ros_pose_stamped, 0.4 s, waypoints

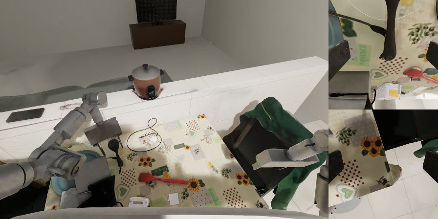R 394 -441 191, 25 -3 -97, -1 -100 2, 94. L 547 299 90, -28 -23 -93, 47 -88 7, 94. Base. Camera 60 2 850, 73 1 -68, 0 -100 -1
right_pose: {position: {x: 0.3941, y: -0.4411, z: 0.1910}, orientation: {x: 0.992, y: -0.003, z: 0.125, w: 0.013}}
right_gripper: {position: 0.0939}
left_pose: {position: {x: 0.5473, y: 0.2991, z: 0.0895}, orientation: {x: 0.955, y: 0.231, z: -0.168, w: 0.078}}
left_gripper: {position: 0.0940}
base: {forward: 0.0000, left: 0.0000, turn_left: 0.000}

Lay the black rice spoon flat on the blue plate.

right_pose: {position: {x: 0.3942, y: -0.4412, z: 0.1911}, orientation: {x: 0.992, y: -0.003, z: 0.126, w: 0.013}}
left_pose: {position: {x: 0.5471, y: 0.2912, z: 0.0830}, orientation: {x: 0.948, y: 0.248, z: -0.181, w: 0.081}}
base: {forward: 0.0000, left: 0.0000, turn_left: 0.001}
